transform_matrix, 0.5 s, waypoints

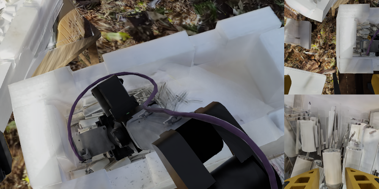R 362 -18 37, 29 25 -92, 94 11 33, 27. L 279 193 378, 47 -1 -88, 0 -100 2, 93. Camera 67 8 887, 40 -14 -91, -33 -94 0
right matrix: -0.182 0.939 0.291 0.362 0.962 0.108 0.253 -0.018 0.206 0.326 -0.923 0.037; gripper: 0.027
left matrix: 0.883 0.005 0.470 0.279 0.013 -1.000 -0.014 0.193 0.469 0.019 -0.883 0.378; gripper: 0.093

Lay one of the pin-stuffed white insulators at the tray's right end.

right matrix: -0.183 0.939 0.293 0.362 0.961 0.108 0.253 -0.019 0.206 0.328 -0.922 0.037; gripper: 0.015
